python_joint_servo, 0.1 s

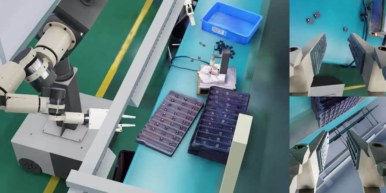R joints 70 1 122 120 133 2 -15, 592 -468 289, 81 49 -32, -22 77 60, 24. L joints -92 25 79 -120 -113 21 -48, 629 433 138, 45 -46 -77, 23 -77 59, 31. Base. Head 0 60. Camera 1040 -1648 1761, -22 65 -72, 95 31 0
right.servo_j([1.215, 0.024, 2.122, 2.095, 2.325, 0.042, -0.256])
right.gripper.move(0.024)
left.servo_j([-1.602, 0.437, 1.375, -2.096, -1.964, 0.365, -0.842])
left.gripper.move(0.031)
base.move(0.000, 0.000, 0.000)
head.move(0.000, 1.048)

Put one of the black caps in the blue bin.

left.gripper.move(0.029)
base.move(0.010, -0.001, 0.001)
